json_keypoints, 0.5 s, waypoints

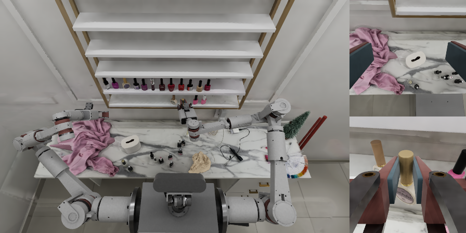R 575 -34 472, 92 13 -37, 14 -99 0, 15. L 425 390 559, 57 -3 -82, 0 -100 3, 78. Camera -114 18 1359, 55 0 -83, 0 -100 1
{"right": {"points": [465.2, -49.3, 516.8, 573.1, -16.7, 472.1, 577.9, -51.2, 472.3]}, "left": {"points": [355.9, 393.4, 657.4, 424.6, 340.9, 560.8, 424.8, 439.0, 557.5]}}

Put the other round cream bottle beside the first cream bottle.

{"right": {"points": [492.7, -47.8, 517.2, 601.4, -23.0, 471.6, 604.1, -42.9, 471.8]}, "left": {"points": [355.9, 393.4, 657.4, 424.7, 341.0, 560.9, 424.9, 439.1, 557.6]}}
